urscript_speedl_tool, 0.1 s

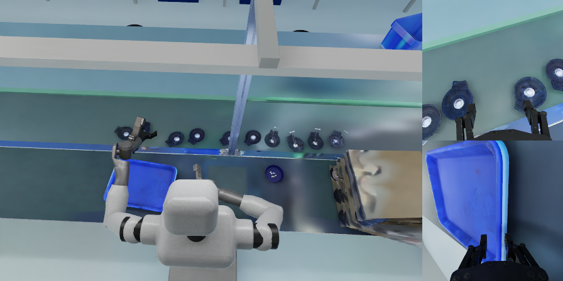R -193 1312 371, -73 66 20, 65 75 -10, 27. L -353 1187 675, 23 58 78, 95 2 -30, 72. Camera 1395, 0 89 46, 100 -1 0

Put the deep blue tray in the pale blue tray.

speedl(in_tool([0.000, 0.000, 0.000, 0.00, 0.00, 0.00]), a=5) # right
rq_move(160) # right
speedl(in_tool([0.000, 0.000, 0.000, 0.00, 0.00, 0.00]), a=5) # left
rq_move(0) # left
